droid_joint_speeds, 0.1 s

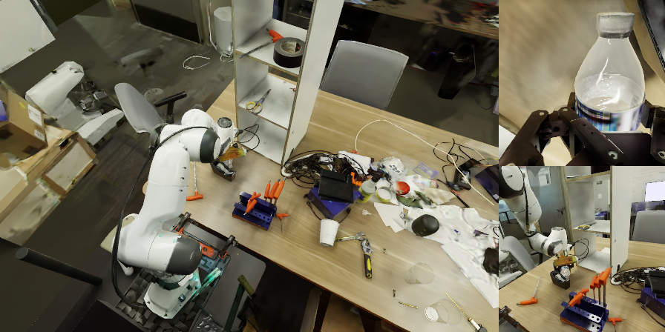R joints 18 55 0 -98 18 162 -46, 639 209 23, 11 13 -99, -74 68 1, 62. Camera -58 -324 1236, 48 26 -83, 49 -87 1

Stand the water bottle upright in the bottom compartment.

[0.03, 0.03, -0.03, 0.05, -0.01, -0.06, 0.03, 0.74]
